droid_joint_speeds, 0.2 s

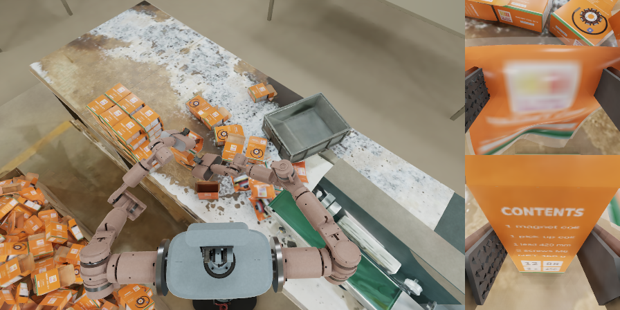R joints -18 111 -24 -34 86 10 9, 571 166 64, 47 68 -56, 83 -56 1, 46. L joints -133 -85 136 -85 -24 69 -16, 680 157 149, 57 -39 -73, -56 -83 1, 77. Camera -104 -18 1376, 48 -3 -88, -3 -100 2

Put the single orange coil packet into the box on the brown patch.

[-0.07, -0.04, 0.22, 0.00, -0.20, 0.08, -0.02, 0.45, 0.00, 0.00, 0.00, 0.00, 0.00, 0.00, 0.00, 0.10]
